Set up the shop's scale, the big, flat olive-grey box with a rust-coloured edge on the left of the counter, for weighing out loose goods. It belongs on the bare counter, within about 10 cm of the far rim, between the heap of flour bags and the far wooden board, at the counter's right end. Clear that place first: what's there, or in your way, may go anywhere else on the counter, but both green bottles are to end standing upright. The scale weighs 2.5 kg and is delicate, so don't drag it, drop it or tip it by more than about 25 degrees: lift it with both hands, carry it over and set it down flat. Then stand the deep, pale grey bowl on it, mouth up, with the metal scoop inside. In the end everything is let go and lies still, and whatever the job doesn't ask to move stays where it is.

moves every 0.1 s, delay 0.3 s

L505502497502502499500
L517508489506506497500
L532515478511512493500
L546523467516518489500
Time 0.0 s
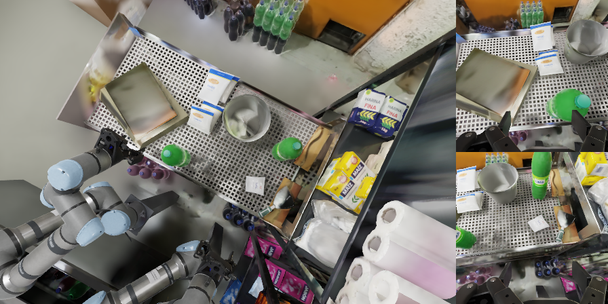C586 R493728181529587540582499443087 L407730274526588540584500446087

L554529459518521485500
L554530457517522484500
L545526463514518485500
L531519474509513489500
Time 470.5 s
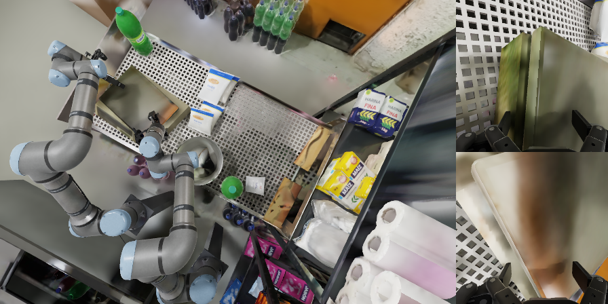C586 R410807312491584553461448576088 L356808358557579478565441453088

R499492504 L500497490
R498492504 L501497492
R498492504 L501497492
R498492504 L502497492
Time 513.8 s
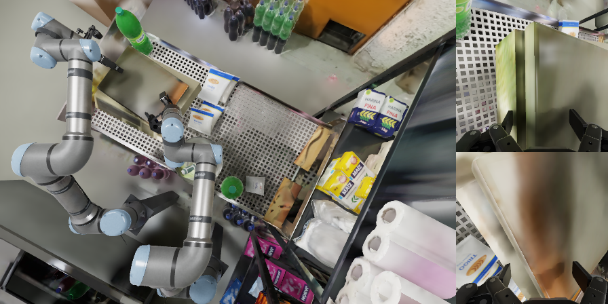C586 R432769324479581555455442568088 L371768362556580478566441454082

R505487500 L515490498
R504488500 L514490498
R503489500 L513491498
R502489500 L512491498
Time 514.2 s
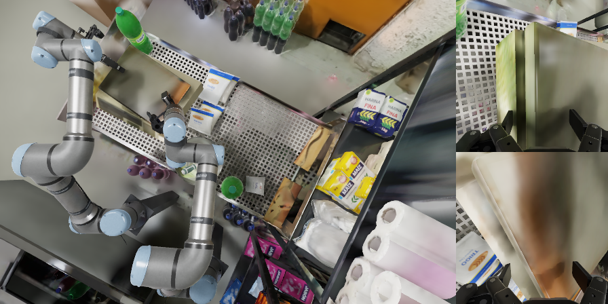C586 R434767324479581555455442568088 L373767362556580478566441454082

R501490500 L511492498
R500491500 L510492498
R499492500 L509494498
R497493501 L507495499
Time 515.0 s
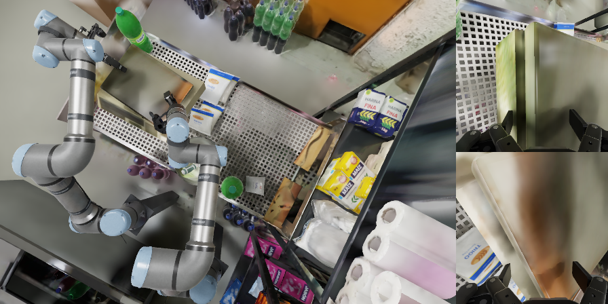C586 R438765324479581555455442568088 L377765361556580478566441454082

R495494501 L505496499
R495494501 L505496499
R495494501 L505496499
R495494501 L505497499
R495494501 L505497499
R495494501 L505497499
R495494501 L505497499
R496494501 L506496499
R497494501 L507496499
R498494501 L509496500
R500494501 L510496500
R501494501 L512496500
R503494502 L513496500
R504494502 L515497500
R506494502 L517497500
R507494502 L518497500
R508494502 L519497500
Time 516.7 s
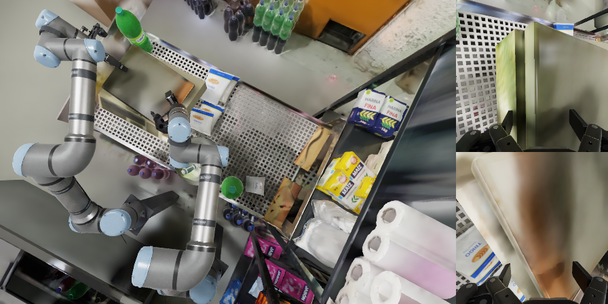C586 R439765324479581555455442568088 L378765361556580478566441454082

R509494502 L519497500
R509494502 L519496500
R509494502 L519496500
R509494502 L519496500
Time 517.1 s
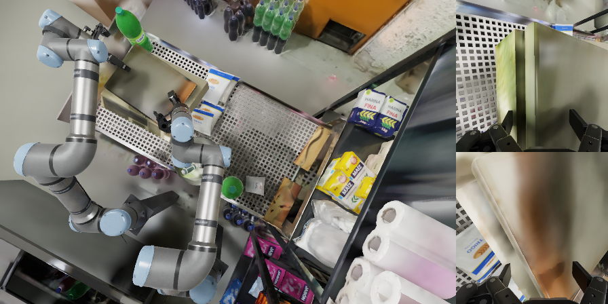C586 R442765324479581555455442568088 L381765362556580478566441454082

R509494502 L520496500
R509494502 L520497500
R509494502 L520497500
R509494502 L520497500
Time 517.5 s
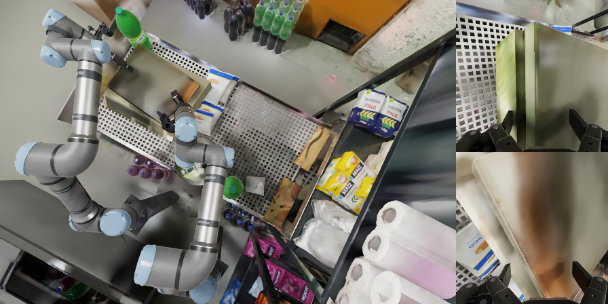C586 R445765324479581555455442568088 L384764362556580478566441454082

R509494503 L519497500
R509495503 L519496500
R509495503 L519496500
R509495503 L520496500
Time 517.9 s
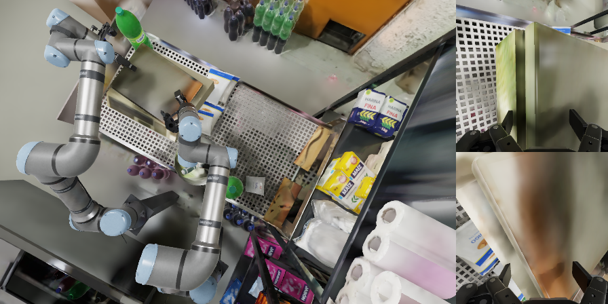C586 R448765325479581555455442568088 L388765362556580478566441454082

R509496502 L520497500
R509496502 L520497500
R509497502 L520497500
R509497503 L520496500
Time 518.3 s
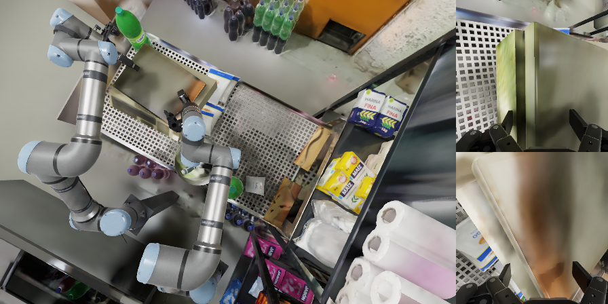C586 R452764325479581555455442568088 L391764363556580478566441454082

R509497503 L520496500
R509497503 L520496500
R509497503 L520497500
R509498503 L520497500
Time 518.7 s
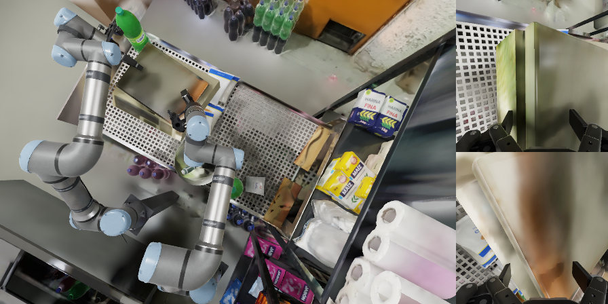C586 R456764325479581555455442568088 L395764363556580478566441454082

R509498503 L520497500
R509498503 L520497499
R509498503 L520498499
R509498503 L520498499
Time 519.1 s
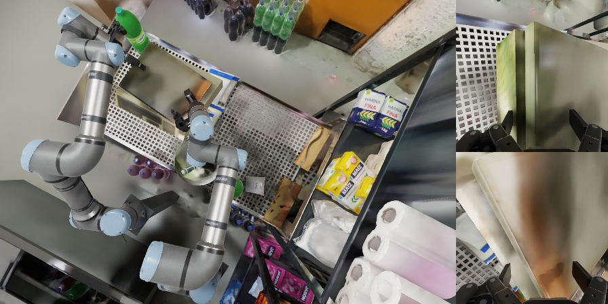C586 R459764326479581555455442568088 L398764364556580478566441454082

R509498503 L520498500
R509498503 L520498500
R509498503 L520498500
R509498503 L520498500
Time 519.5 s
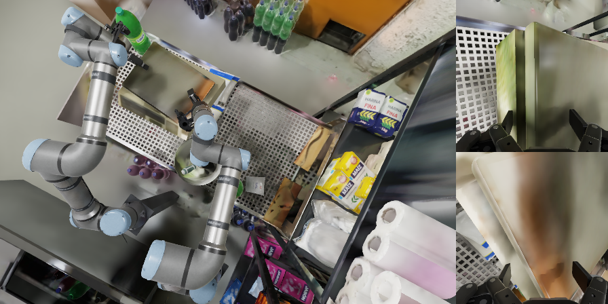C586 R462764326479581555455442568088 L402764364556580478566441454082

R509498503 L520498500
R509498503 L521498500
R506498502 L517498500
R505498502 L517498500
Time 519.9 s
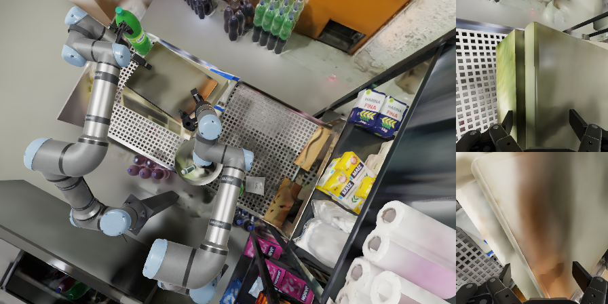C586 R466764326479581555455442568088 L405764364556580478566441454082

R505498502 L516498500
R503498502 L515498500
R503498503 L515499500
R503498503 L515499500
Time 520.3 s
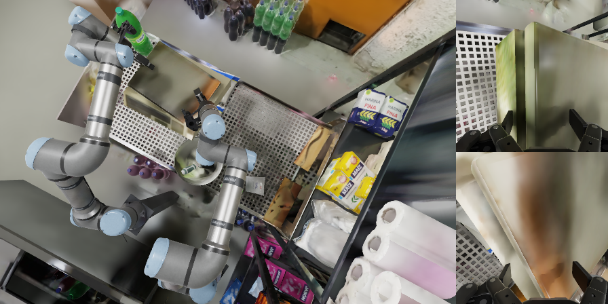C586 R469764327479581555455442568088 L408764364556580478566441454082

R503498503 L515499500
R501498502 L513499500
R501498502 L513498500
R500498502 L512498500
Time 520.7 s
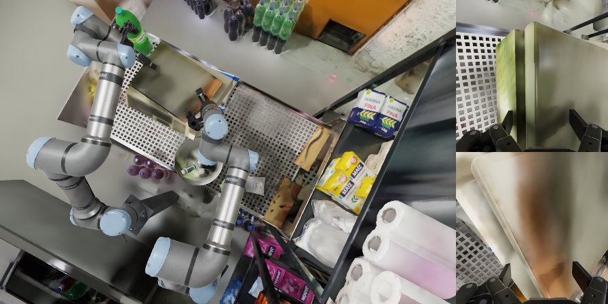C586 R471764327479581555455442568088 L410764364556580478566441454082

R500498502 L512498500
R500498502 L512498500
R500498502 L511499500
R499498502 L511499500
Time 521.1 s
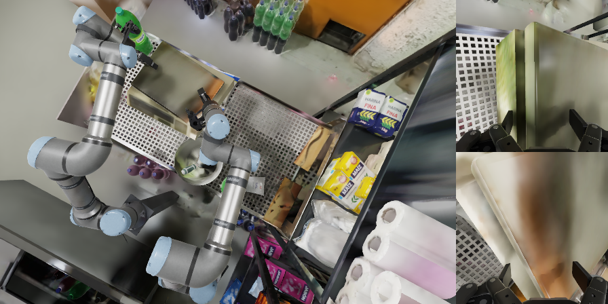C586 R473764327479581555455442568088 L412764364556580478566441454082

R499498502 L511499500
R499498503 L510499500
R499498503 L510498500
R498498503 L510498500
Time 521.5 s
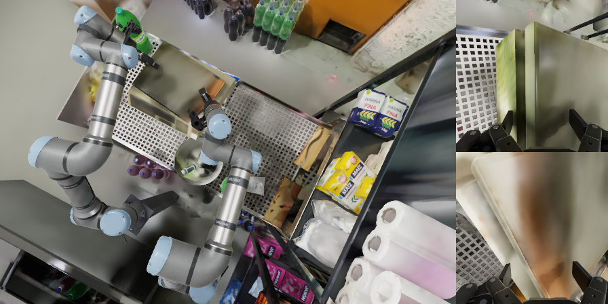C586 R474764327479581555455442568088 L413764365556580478566441454082

R498498502 L510498499
R498498502 L510498499
R498498502 L510499499
R498498502 L510499499
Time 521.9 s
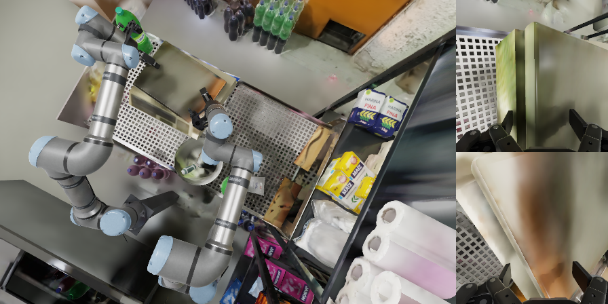C586 R475764327479581555455442568088 L414764365556580478566441454082

R498498502 L510499499
R498498502 L510499499
R497498502 L509499499
R497498502 L508499499
